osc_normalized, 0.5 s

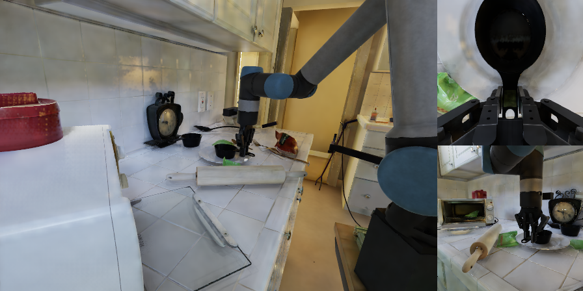R 360 382 50, 0 0 -100, 86 -51 0, 19. Camera -410 495 317, 95 -2 -31, 0 -100 6

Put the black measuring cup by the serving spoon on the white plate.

[-0.003, 0.001, -0.002, -0.001, 0.001, 0.004, 0.23]
